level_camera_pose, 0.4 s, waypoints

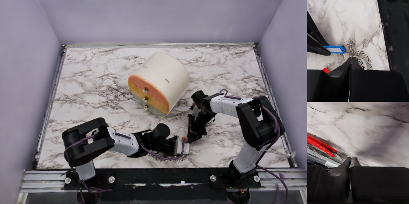R 157 948 334, -43 87 -25, 90 39 -17, 3. L 125 928 276, 88 47 -6, -13 12 -99, 3. Camera 965, 0 87 49, 100 0 0
R539737334457587475590539483003 L531732319588547494487512401003

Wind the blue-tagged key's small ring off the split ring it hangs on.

R539738335456587477590541486000 L532732319590543492486511402000
